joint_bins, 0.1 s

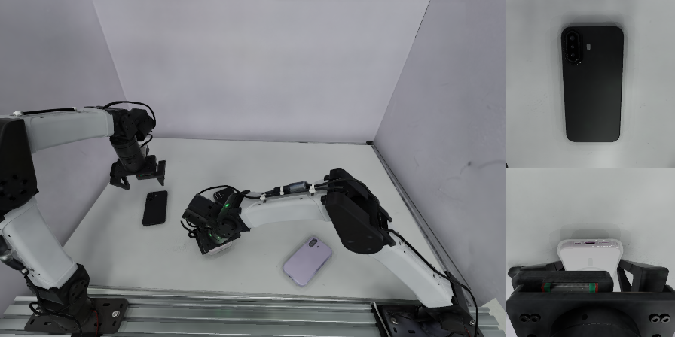R joints 72 142 112 -36 19 38, 222 121 22, 41 27 -87, -52 86 2, 75. L joints -13 96 75 -60 -4 -24, 329 341 133, 16 4 -99, 20 -98 -1, 99. Camera -198 11 652, 76 0 -65, 1 -100 2

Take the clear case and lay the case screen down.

128 128 128 128 128 128 129 128 127 127 129 129 128 255
